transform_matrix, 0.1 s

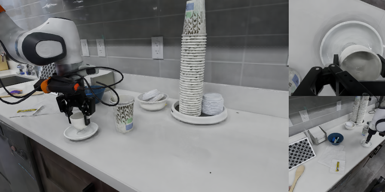R 473 -4 51, 0 2 -100, -37 93 2, 63. Camera 138 -575 349, 74 59 -33, 60 -79 -5
matrix: -0.931 -0.365 0.000 0.473 -0.365 0.931 0.019 -0.004 -0.007 0.017 -1.000 0.051; gripper: 0.063

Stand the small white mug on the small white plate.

matrix: -0.937 -0.349 0.003 0.473 -0.349 0.937 0.005 -0.007 -0.005 0.004 -1.000 0.036; gripper: 0.022
